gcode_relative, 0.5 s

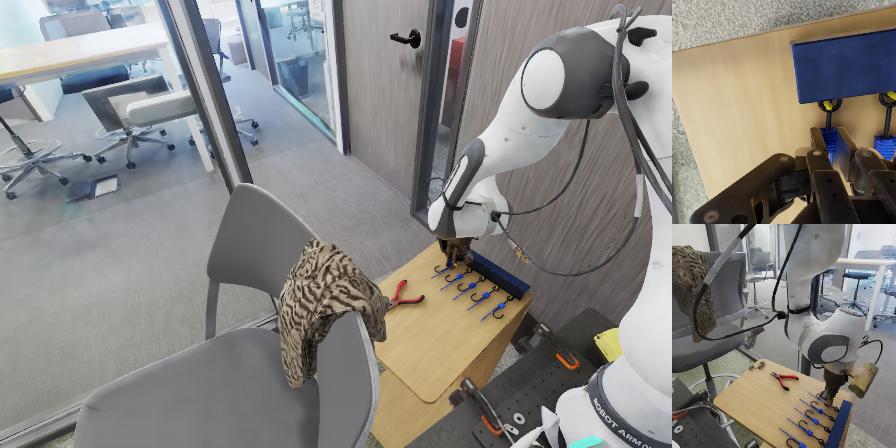R 471 -167 40, 1 5 -100, -100 7 -1, 14. Camera 70 435 840, 65 -35 -67, -54 -83 -9

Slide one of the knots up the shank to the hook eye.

G91 G1 X-0.2 Y-3.0 Z-0.5 A0.0 B-0.2 C0.2 S0.0
